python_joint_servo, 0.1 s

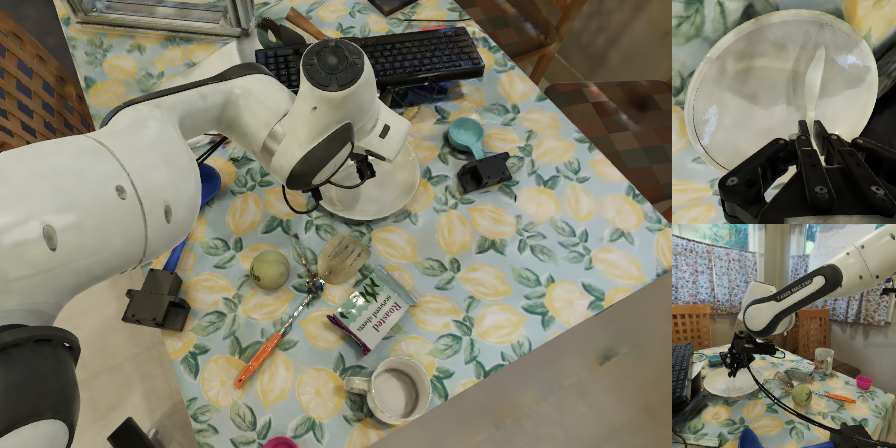R joints 11 64 -8 -60 16 143 31, 848 99 53, 31 9 -94, 49 84 25, 8. Camera 462 -176 717, 34 29 -89, 66 -75 0
arm.servo_j([0.191, 1.111, -0.138, -1.054, 0.276, 2.498, 0.541])
arm.gripper.move(0.008)

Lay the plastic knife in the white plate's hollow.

arm.servo_j([0.206, 1.164, -0.163, -0.987, 0.263, 2.496, 0.580])
arm.gripper.move(0.000)
